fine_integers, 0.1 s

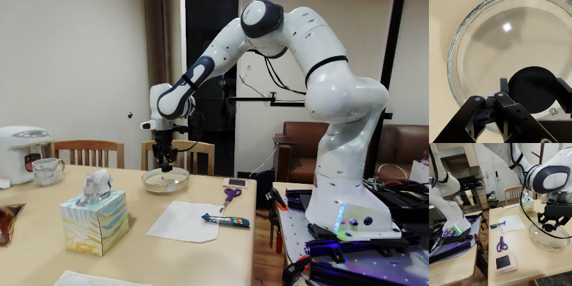R 593 -242 91, -1 -1 -100, -87 49 1, 56. Camera 233 599 408, 17 -96 -23, -99 -17 1
59281,-24217,9100,15814,-27008,-6,5554

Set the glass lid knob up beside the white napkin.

54403,-22372,11005,15804,-27152,-30,1486
